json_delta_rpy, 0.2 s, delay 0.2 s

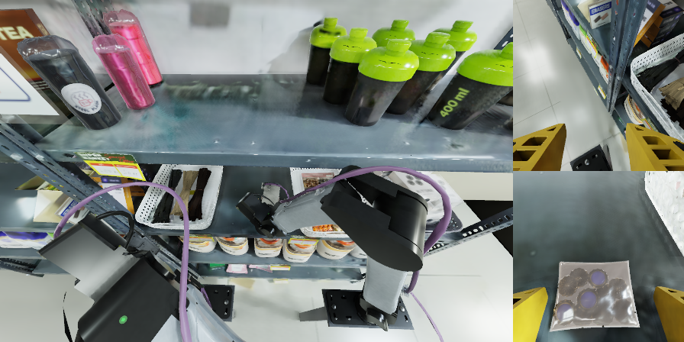R 312 16 16, 78 -14 -61, -15 -99 4, 92. L 57 351 217, 32 70 -64, 88 -47 -6, 48. Camera -40 55 603, 66 3 -75, 3 -100 -1

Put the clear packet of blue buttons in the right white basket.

{"right": {"rotation": {"roll": 0.2, "pitch": -0.2, "yaw": 0.0}, "grip": 1.00}}
